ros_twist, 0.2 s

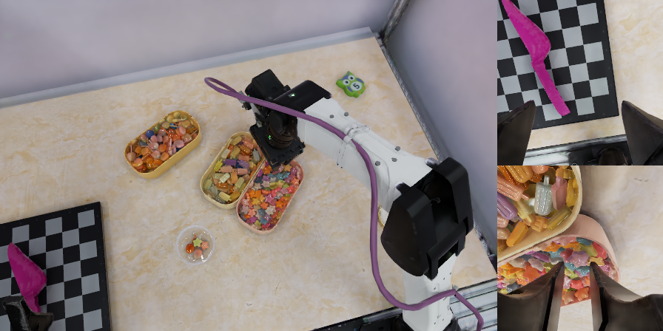R 408 -143 61, 17 5 -98, 27 -96 0, 25. L 200 349 197, 62 -11 -78, -16 -99 1, 85. Camera 152 0 740, 36 -10 -93, -24 -97 1

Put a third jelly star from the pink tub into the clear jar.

right_twist: {linear: {x: -0.001, y: 0.002, z: -0.021}, angular: {x: 0.00, y: -0.01, z: 0.00}}
right_gripper: {position: 0.026}
left_twist: {linear: {x: 0.000, y: 0.000, z: 0.000}, angular: {x: 0.00, y: 0.00, z: 0.00}}
left_gripper: {position: 0.086}
